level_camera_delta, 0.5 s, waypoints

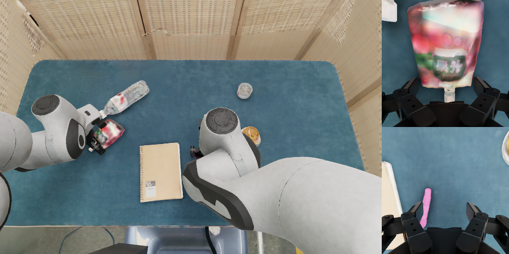R 64 770 196, 0 100 0, 100 0 -4, 67. L -374 836 269, -1 100 0, 73 1 -69, 85. Camera 851, 0 93 38, 100 0 0

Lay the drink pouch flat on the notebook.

R560493538499468500518 L500503502500500500455
